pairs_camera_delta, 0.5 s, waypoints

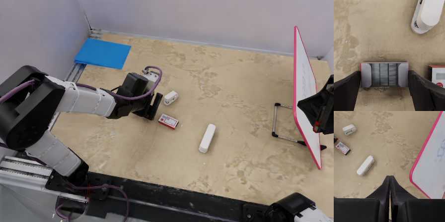R 279 -18 432, -15 -51 84, 99 -14 9, 0. L -78 -11 828, 31 -12 94, 89 39 -24, 68. Camera 711, 0 -54 -84

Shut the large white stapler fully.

R: position x=+0 y=+0 z=+0 rotation rx=+0.1 ry=-0.1 rz=-0.1 | L: position x=+5 y=-16 z=-13 rotation rx=+1.6 ry=+1.0 rz=-0.7 grip=+14
